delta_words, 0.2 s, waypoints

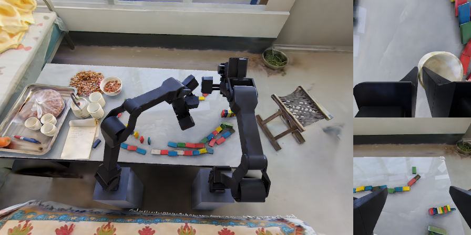R 196 572 495, 1 65 76, 100 0 -2, 86. L 49 757 436, 23 97 2, 32 -5 -95, 4. Camera 845, 2 87 50, 100 -2 0

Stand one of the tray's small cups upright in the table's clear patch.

R right 0 tipaway 0 open 1 L down 15 tipaway 0 close 4
